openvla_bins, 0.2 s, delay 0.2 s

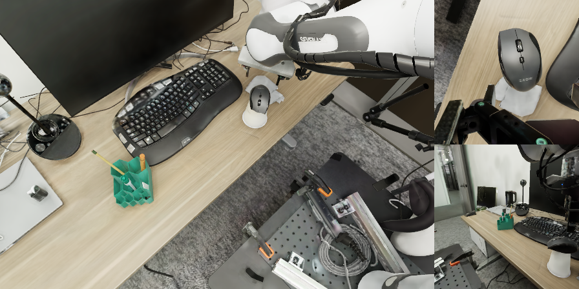R 136 -196 836, -1 43 90, -94 -30 14, 88. Camera 857, 1 -45 -89

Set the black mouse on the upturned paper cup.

128 128 129 128 128 128 255
